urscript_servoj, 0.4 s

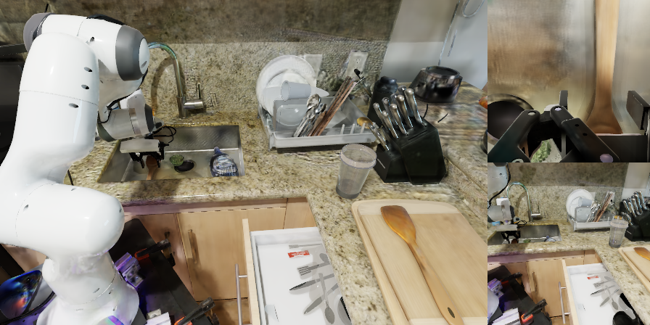R joints 39 38 16 -115 -22 154 16, 337 504 70, 3 4 -100, -81 58 0, 63. Camera 53 -447 779, 51 61 -61, 77 -64 0
servoj([0.6843, 0.6560, 0.2792, -2.0126, -0.3843, 2.6808, 0.2725])
rq_move(74)

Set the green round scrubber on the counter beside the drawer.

servoj([0.6320, 0.8113, 0.2881, -1.7106, -0.3462, 2.4958, 0.1332])
rq_move(29)
